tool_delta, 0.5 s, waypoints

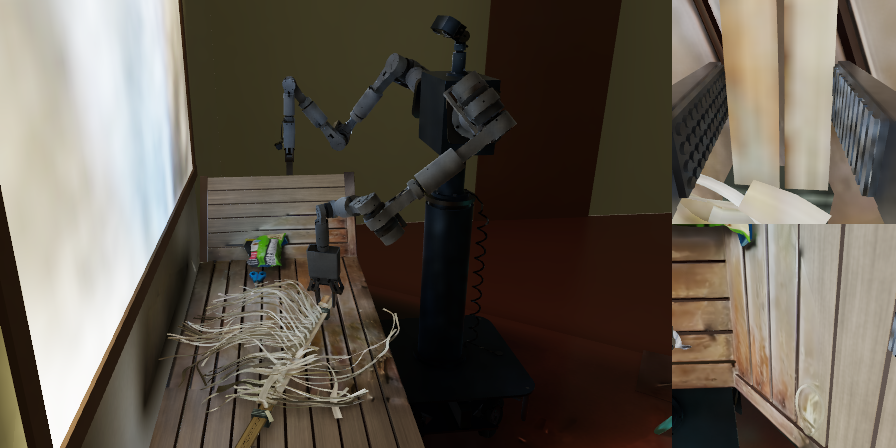R -178 586 2192, -2 100 2, -8 -2 100, 81. L -31 876 1684, 4 99 17, 97 0 -25, 43. Camera 909, 0 34 94, 100 0 0

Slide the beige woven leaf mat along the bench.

R500498500500500500500 L473512495500500498457
